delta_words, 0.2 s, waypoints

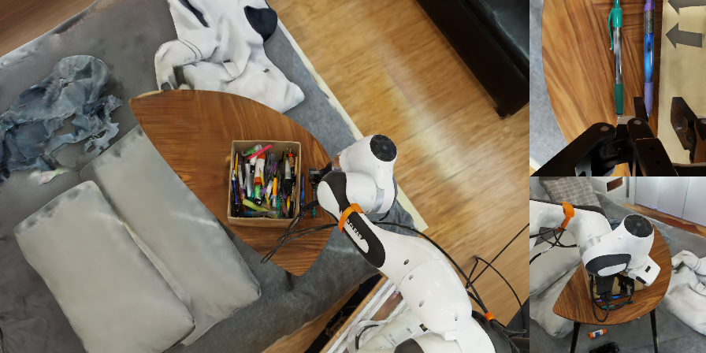R 159 1402 355, -32 95 -1, -94 -32 8, 20. Camera 1503, 0 97 26, 100 0 0

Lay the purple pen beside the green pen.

R left 25 up 58 near 5 tipnear 5 cw 5 tipright 6 open 2
